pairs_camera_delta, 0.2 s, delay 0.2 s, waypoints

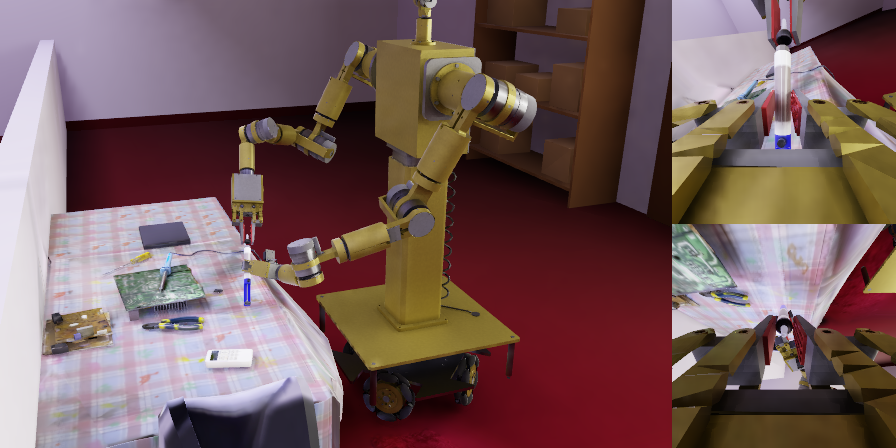R -256 41 2006, 6 91 -41, 97 4 23, 19. L -243 118 1953, -53 -4 85, 83 19 52, 18. Base. Camera 907, 0 -94 -34

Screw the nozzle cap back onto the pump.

R: position x=+0 y=+1 z=-3 rotation rx=+0.6 ry=-0.1 rz=+0.2 grip=-8 | L: position x=+0 y=+0 z=+0 rotation rx=+0.0 ry=+0.2 rz=+0.2 grip=-18 | base forward=+0 left=+0 turn_left=-0.1
